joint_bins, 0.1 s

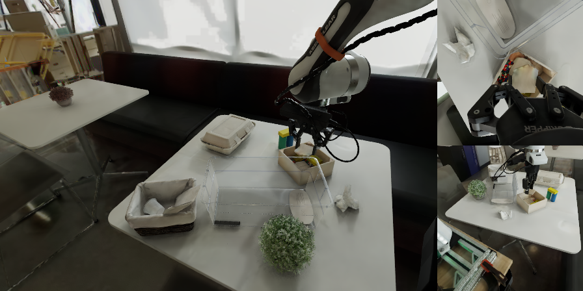R joints 7 22 -27 -132 22 151 53, 485 -194 101, 1 2 -100, 100 -4 1, 55. Camera 272 471 573, 55 -62 -56, -77 -63 -7

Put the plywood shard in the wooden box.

128 128 128 128 128 128 128 44
